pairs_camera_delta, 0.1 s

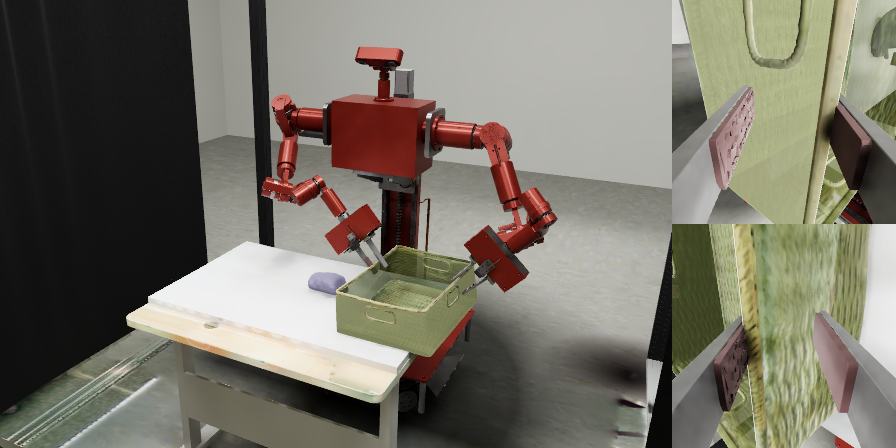R 124 124 1832, 58 81 -7, -64 50 58, 35. L 343 165 1716, -59 57 58, -63 -76 11, 39. Camera 843, 0 -94 -34

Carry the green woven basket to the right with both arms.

R: position x=-1 y=-4 z=-1 rotation rx=+0.1 ry=+0.4 rz=+0.0 grip=-35 | L: position x=-1 y=-4 z=-1 rotation rx=+0.0 ry=+0.2 rz=+0.1 grip=-39
